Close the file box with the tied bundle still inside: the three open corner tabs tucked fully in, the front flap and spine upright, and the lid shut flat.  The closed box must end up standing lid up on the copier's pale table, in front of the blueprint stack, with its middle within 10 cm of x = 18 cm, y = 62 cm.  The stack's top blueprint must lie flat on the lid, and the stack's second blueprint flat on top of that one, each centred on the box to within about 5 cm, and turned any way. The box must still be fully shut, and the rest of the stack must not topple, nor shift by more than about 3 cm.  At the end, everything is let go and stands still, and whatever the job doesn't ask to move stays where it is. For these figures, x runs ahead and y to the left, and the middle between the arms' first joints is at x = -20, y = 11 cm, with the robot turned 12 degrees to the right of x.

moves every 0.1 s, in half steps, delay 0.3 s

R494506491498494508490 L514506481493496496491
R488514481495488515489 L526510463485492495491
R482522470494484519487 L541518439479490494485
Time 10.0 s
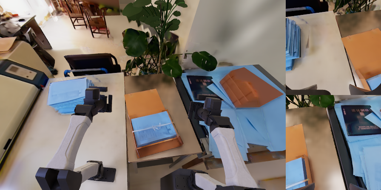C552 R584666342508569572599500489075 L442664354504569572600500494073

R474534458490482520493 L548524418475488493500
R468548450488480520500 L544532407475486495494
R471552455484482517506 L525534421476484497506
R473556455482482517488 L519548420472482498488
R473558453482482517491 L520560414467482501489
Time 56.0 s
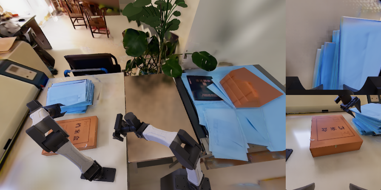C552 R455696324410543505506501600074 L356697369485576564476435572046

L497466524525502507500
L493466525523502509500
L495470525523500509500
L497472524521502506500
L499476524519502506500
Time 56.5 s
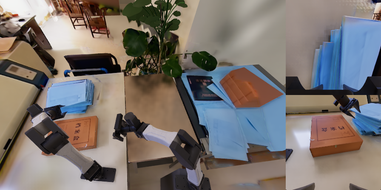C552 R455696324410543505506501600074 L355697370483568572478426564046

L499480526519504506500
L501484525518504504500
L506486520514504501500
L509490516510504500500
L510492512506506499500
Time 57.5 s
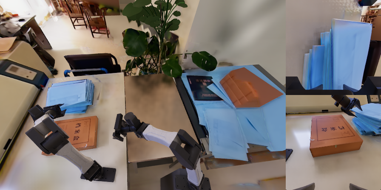C552 R455696324410543505506501600074 L354696374480559579481419556046

L500496502
L498496502
L498496500
L498498500
hold
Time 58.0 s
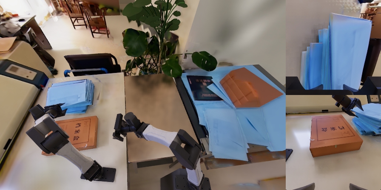C552 R455696324410543505506501600074 L354695375481557580481418554046

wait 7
L493498513
L491496525
L486496536502500500500
L487500542
L490504527504498499495
L493506513506498499495
L493502503514496503485
L494498501520498504491
L498492500525498505479
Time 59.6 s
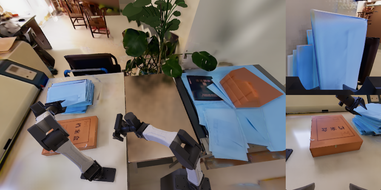C552 R455696324410543505506501600074 L353694381482555582482416552037

L500482502531500507488
L500470500535502509482
L500470498532502511486
L505460497529502510483
L507454497525502507485
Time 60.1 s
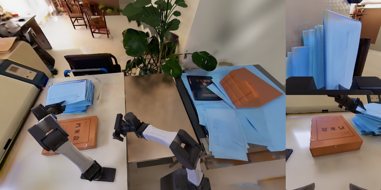C552 R455696324410543505506501600074 L352692382479541589483409538019

L509450496517504506487
L509446494511504504488
L514430482505504503489
L516408473505504503490
L522392455505504503490
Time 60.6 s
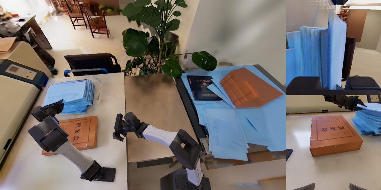C552 R455696324410543505506501600074 L351687382477527593486404525011

L527392440504506503492
L523428448500504500494
L518458463498504500495
L515472479499504504495
L515472485501506504495
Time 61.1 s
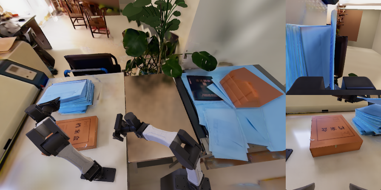C552 R455696324410543505506501600074 L353673377477525594487403522006

L513464486504506509495
L511458488506504509495
L509458488506504509495
L504462491506502509495
L501472494505502507495
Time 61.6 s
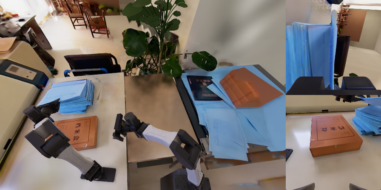C552 R455696324410543505506501600074 L354675376478528594484404525006

L498490498
L498502502
L497506504
L495506503
L495506503
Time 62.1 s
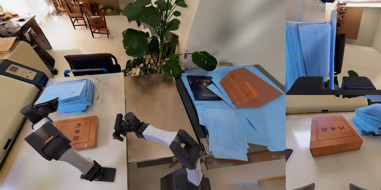C552 R455696324410543505506501600074 L355669374479524595488403522006

L495504503
L497504504
L495504503
L497504504
L498504502
L498504502
L498504502
L496504501
L498504502
L498504502
L498504502
L502504490498498500495
L508502479496496499495
L522502455494496499495
L532502433492496498495
L544488415492496498495
L551470411
L554464419499500504495
L562472421498502502495
L564486419496504497495
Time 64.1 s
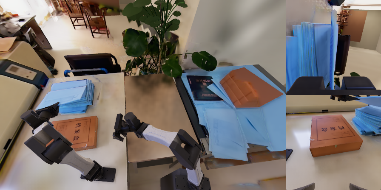C552 R455696324410543505506501600074 L358672364475529592485405526006

L563496423493504494495
L564500419493504494495
L566502418493504494495
L567504424493506492495
L569506423493506492495
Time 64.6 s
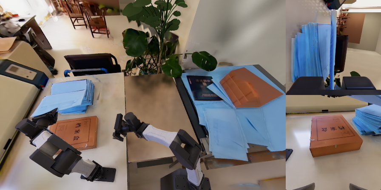C552 R455696324410543505506501600074 L364668349472529591487404527006

L572510421494506491495
L573514425494506489495
L575518424494508489495
L577522424494508489495
L576524430495510487495
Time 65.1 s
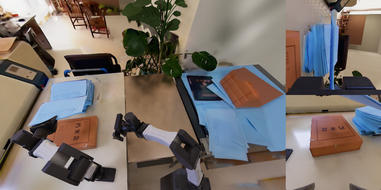C552 R455696324410543505506501600074 L371666334469532590488405529006

L578532429495510487495
L582536429495510485495
L583538436497510485495
L582550440497510483495
L581560445499512484495
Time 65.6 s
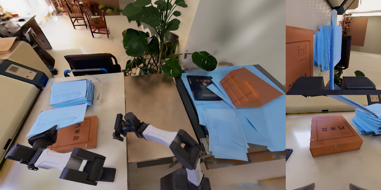C552 R455696324410543505506501600074 L377668319467535588488406533006

L577562455501512484495
L568570476500512482495
L559576494496514481495
L549580502496512479514
L542580503494508480500
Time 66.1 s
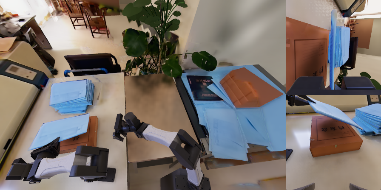C552 R455696324410543505506501600074 L383677306466541585487409539006

L536572503492504482509
L528570504489502483493
L521558506485502485508
L519554508481502486511
L519544508473500482515
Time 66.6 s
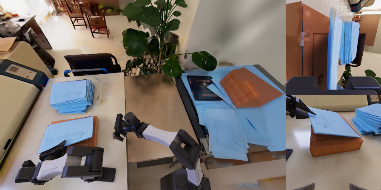C552 R455696324410543505506501600074 L386688306472545585484411542013

L519536506466498478509
L519526498459496473516
L519514490455494472508
L527512471459492471510
L540518457463492470500
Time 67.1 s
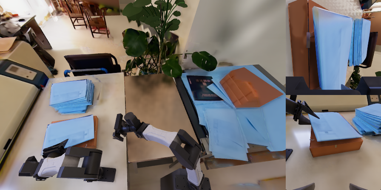C552 R455696324410543505506501600074 L386694308475558578485418556038

L552516448474494470500
L555506442483496474500
L547480459488500479500
L545458481490504481500
L532436523489506483506
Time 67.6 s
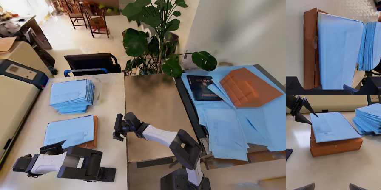C552 R455696324410543505506501600074 L385693302475571566477430567047

L520424553489506483506
L513440572490502481507
L506462571488494477500
L499490561488488471500
L489506561485486472500
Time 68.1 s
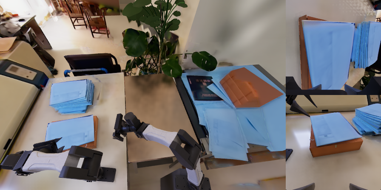C552 R455696324410543505506501600074 L383678308476572566485431570053

L478506565486486479500
L473504568487488485500
L469506569488488487506
L467512569488488487506
L470516567488488487500
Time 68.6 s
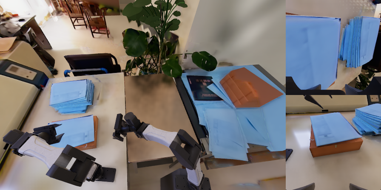C552 R455696324410543505506501600074 L380673324483575563480434573055

L469518569486490489500
L471520570486490491500
L471522570486492491500
L472528568486492491505
L472532568486492489505
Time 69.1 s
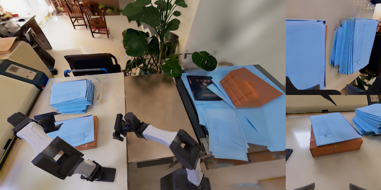C552 R455696324410543505506501600074 L372672341484577562479436574060

L474536566486492489500
L475538568486492491500
L478542567486492491500
L478544567486492491500
L478550565484492490505
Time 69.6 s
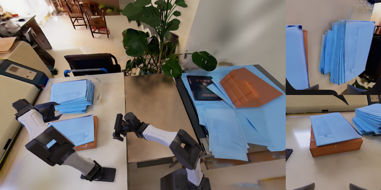C552 R455696324410543505506501600074 L364674357484578560478437575064

L479556561484492488505
L485560554482494488500
L498556530481494486500
L507558518479494485500
L512560509479494483500
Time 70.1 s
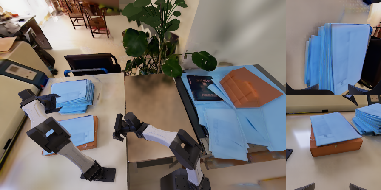C552 R455696324410543505506501600074 L356678375483577561480437575069

L512560509479494485500
L515564505479496483500
L518562500477496483500
L520560494477496483506
L520556490479496485506
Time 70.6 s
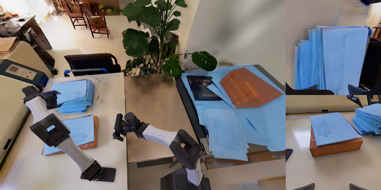C552 R455696324410543505506501600074 L352681382482578560480437575069

L523558488479496485500
L522558490479496485500
L522558492479496485500
L523554488479496485500
L526550483479496483500
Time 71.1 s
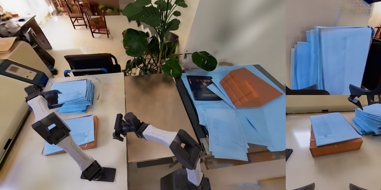C552 R455696324410543505506501600074 L352684384483579559479438576074

L525546481479496483500
L525544481481496486500
L525546479481496486500
L525546479481496486500
L525546479481496486500
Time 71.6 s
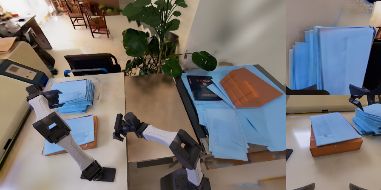C552 R455696324410543505506501600074 L351685386483579559479439576074

L522540482482496486500
L517530485488498489500
L510516490493498494500
L503502495
L498496498
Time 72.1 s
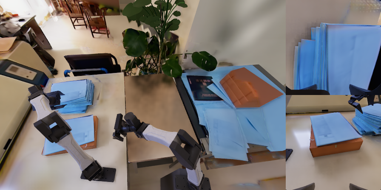C552 R455696324410543505506501600074 L354690384487584552475446580074

L498492500
L498490502
L498492502
L498490502
L498490502
L498488502
L498488502
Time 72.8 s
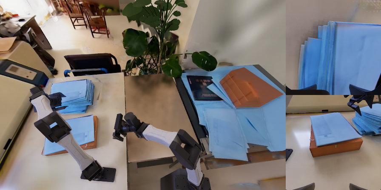C552 R455696324410543505506501600074 L355692383488586550473449582074

L497488504
L495486503
L495484503
L495484503
L497486504
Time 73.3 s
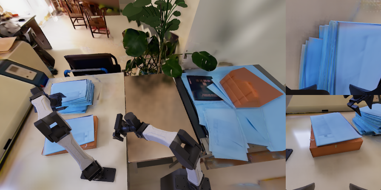C552 R455696324410543505506501600074 L355693382488586550473449582074

L497486504
L497486504
L500488502
L500488502
L500490502
L500492500
L500496500
